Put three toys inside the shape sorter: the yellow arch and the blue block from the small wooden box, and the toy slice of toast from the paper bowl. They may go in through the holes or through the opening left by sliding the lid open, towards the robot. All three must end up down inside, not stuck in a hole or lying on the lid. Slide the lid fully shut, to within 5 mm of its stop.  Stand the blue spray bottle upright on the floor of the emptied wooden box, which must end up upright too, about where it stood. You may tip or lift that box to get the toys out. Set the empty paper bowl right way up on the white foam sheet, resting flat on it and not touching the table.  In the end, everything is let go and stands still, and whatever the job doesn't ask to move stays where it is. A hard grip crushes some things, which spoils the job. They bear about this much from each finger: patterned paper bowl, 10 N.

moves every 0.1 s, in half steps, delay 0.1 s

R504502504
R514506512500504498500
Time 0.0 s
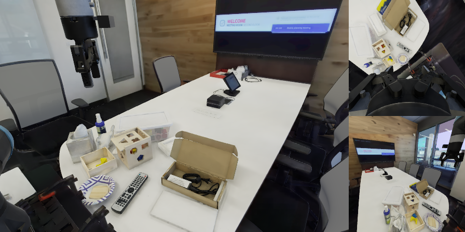C527 R441537373500600501516501401085

R528512526500510498500
R542522542500516496500
R554532558502522496500
R562542572502526494500
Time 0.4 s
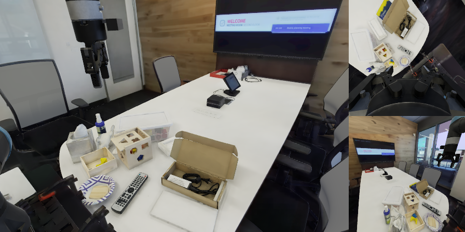C527 R448541380503600502507502400085

R566550584504530492500
R568562596504532492500
R566574608506534492500
R562588618506536492500
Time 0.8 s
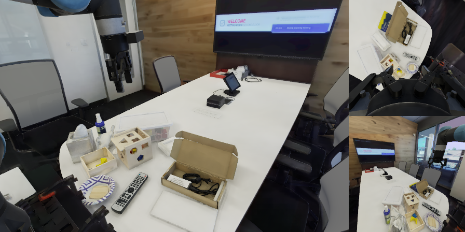C527 R461551397508600504487505401085

R552600624508538492500
R542610626510540492500
R530618628512540494500
R518624626514540494500
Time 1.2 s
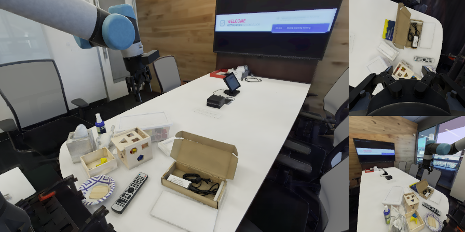C527 R470570420515599507463512408085

R504630622514540496500
R492632612514538496500
R482632602514536498500
R474626590514534498500
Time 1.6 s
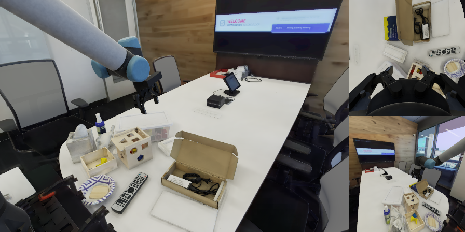C527 R470594442520597512442522421085

R468618580514532500500
R464608566514528500500
R464596552512522500500
R468578540510518500500
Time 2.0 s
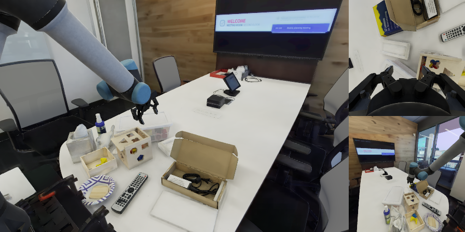C527 R464614455524596518429529436085

R474560528506514502500
R484536516504508502500
R492518504
R496506500
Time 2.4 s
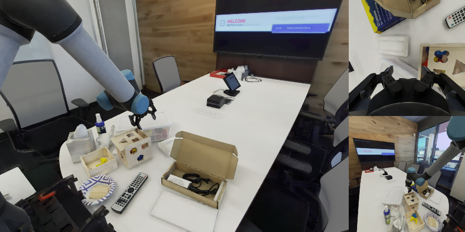C527 R461621459524595520425531442085

R496506498
R496506496
R496506496
R496504496
R498504498
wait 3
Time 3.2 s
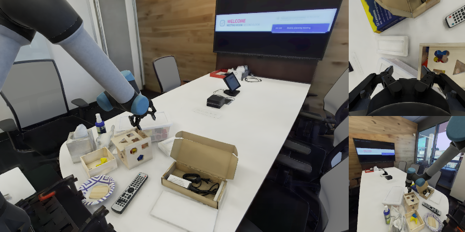C527 R461622459524595519425531441085

hold
R500512496
R500524494
R500532492
R502526494
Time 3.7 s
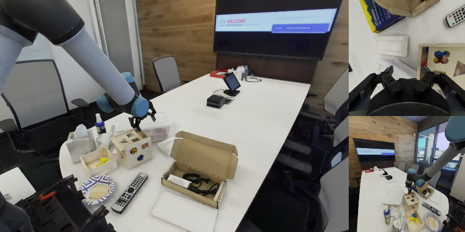C527 R460625459524595519425531441085

R502522496
R502520498
R502520498
R502516498
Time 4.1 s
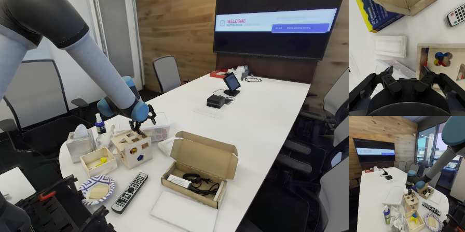C527 R460629458524595519425531441085

R498510496
R494504492
R484502486
R478500482
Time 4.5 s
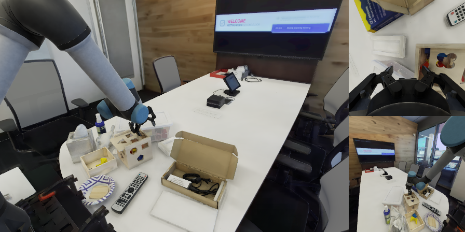C527 R458631456524595519425530441085

R474498480
R476496480
R476496480
R480496484
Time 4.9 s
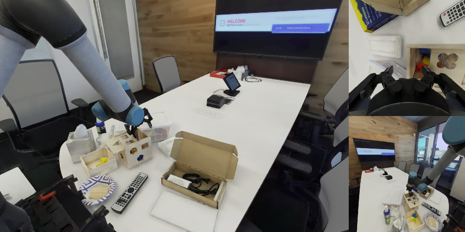C527 R454631453524595519425530441085

R480496484
R478494484
R474494480
R474494482
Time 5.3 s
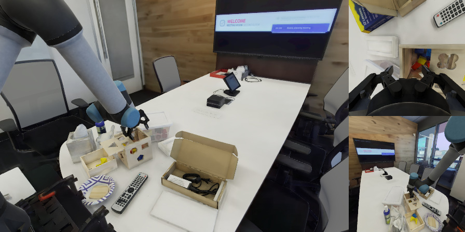C527 R450631450523595519425530441085

R476494482
R480494486
R486494488
R490494492
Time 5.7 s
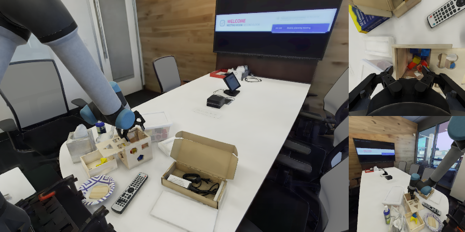C527 R446631447523595519425530441085

R496488498
R500482502
R506438504
R506400506
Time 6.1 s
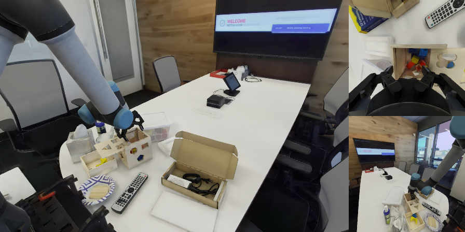C527 R445628446523595519425530441085

R504400504500502498485
R500432502500502498485
R500468500502500498485
R502482502
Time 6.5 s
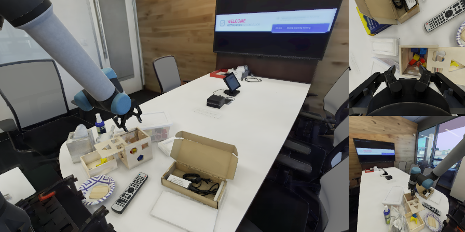C527 R445615446524595518425530441070

R504492502
R504492502
R504494502
R502496502
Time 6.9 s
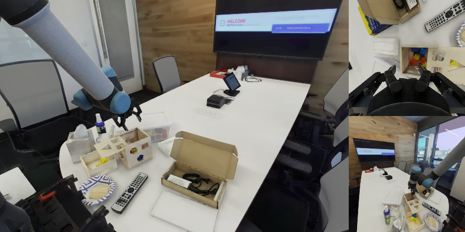C527 R445614446524595519425531441070

R502496502
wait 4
R500500498498498500500
R498504488496494500500
R494508472492486502500
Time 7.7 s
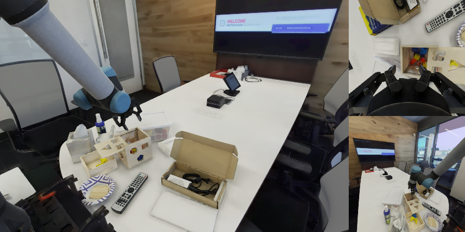C527 R445614446524595519426530440070

R488512456490478502500
R482516442488472504500
R476520432486466504500
R470522422484460506500
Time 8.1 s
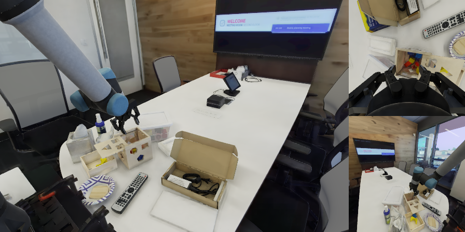C527 R443616436520597515436524427070

R464524414482456506500
R458524408482452508500
R454526404484450510500
R450524404486450512500
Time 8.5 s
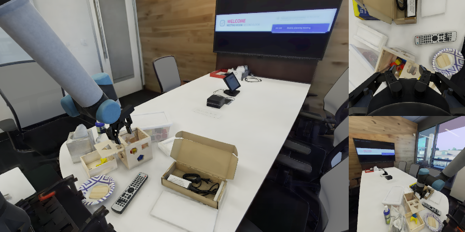C527 R436620420512599509461513409070

R446524404488450514500
R442520406488450514500
R440520410490450514500
R442518416492452512500
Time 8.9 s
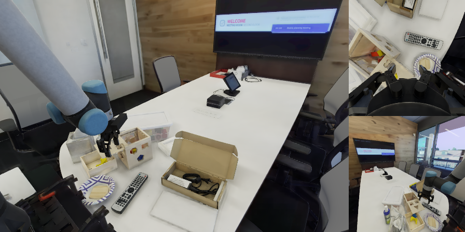C527 R426624403501600504491504400070

R444516424496456514500
R446514430496462512500
R450510440498468512500
R458508452498474510500
